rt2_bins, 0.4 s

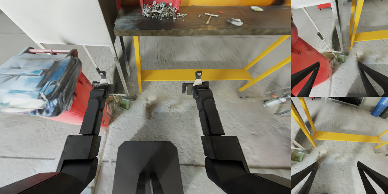R 599 -284 -185, 82 -12 -57, -3 -99 16, 99. L 598 273 -189, 81 9 -57, 1 -99 -14, 99. Base. Camera 219 23 304, 50 0 -87, 1 -100 0

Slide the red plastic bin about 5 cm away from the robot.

0 129 128 138 128 127 128 2 128 128 138 128 127 128 2 128 128 128
